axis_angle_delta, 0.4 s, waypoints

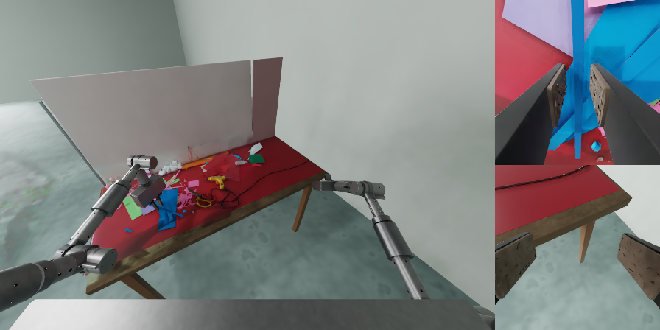R 730 -398 89, 73 1 -68, 1 -100 0, 78. L 636 478 32, 1 0 -100, 94 -35 1, 21. Base. Camera 80 -1 754, 78 1 -63, 0 -100 -1

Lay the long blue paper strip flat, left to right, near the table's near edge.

right position: 0.0 0.0 0.0; rotation: 0.46 -0.17 -0.87 0.1
left position: 0.3 0.0 -1.2; rotation: -0.25 -0.81 0.53 0.2; gripper: 1.9
